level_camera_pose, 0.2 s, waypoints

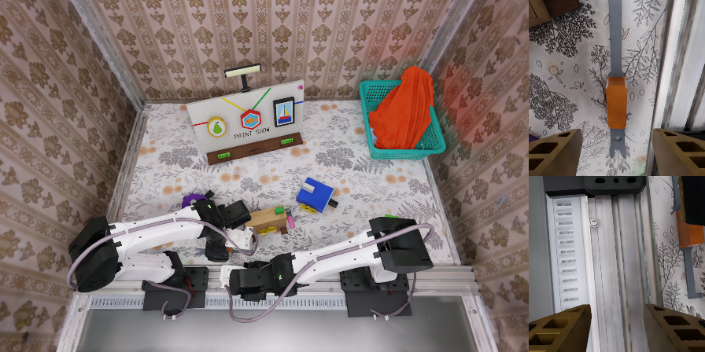R -75 875 149, -45 88 14, 9 -12 99, 37. L -155 888 254, -2 100 0, 0 0 -100, 50. Camera 949, -2 87 49, 100 3 0
R481719287455588514509488599037 L461722314498600500500500400050

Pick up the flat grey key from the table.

R481719287455588514509488599038 L462722314500600500500500400050
